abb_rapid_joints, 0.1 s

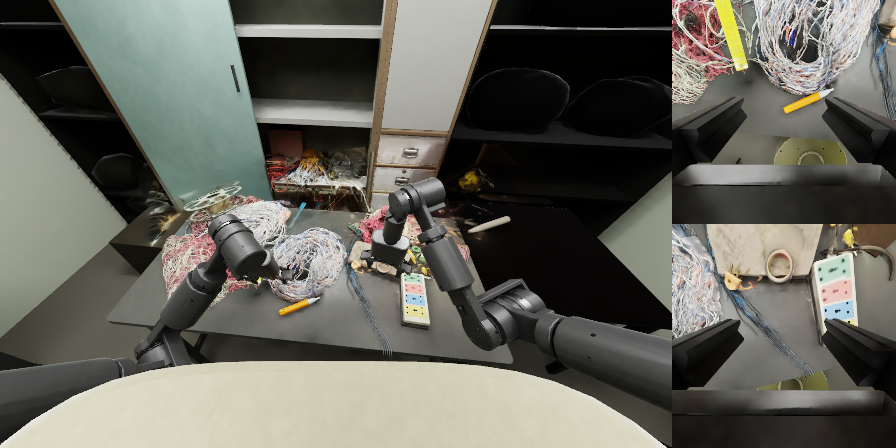R joints -48 103 71 -77 -5 111 43, 561 -158 175, 20 -8 -98, -38 -93 -1, 78. L joints -114 -103 139 -106 3 121 -48, 516 200 183, 29 0 -96, -1 -100 0, 78. Torso joints 185. Base. Camera 115 -1 800, 73 0 -68, 0 -100 0
T_ROB_R: MoveAbsJ [-48.0,103.0,70.7,-77.2,-5.5,111.5,43.1], vmax, fine, tool0;
T_ROB_R: g_MoveTo 77.6;
T_ROB_L: MoveAbsJ [-114.3,-103.1,138.5,-106.4,3.4,120.7,-47.8], vmax, fine, tool0;
T_ROB_L: g_MoveTo 77.6;
Set_torso [185.0];
Set_base [0.0,0.0,0.0];

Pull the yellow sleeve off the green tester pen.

Set_base [10.0,-0.5,0.0];
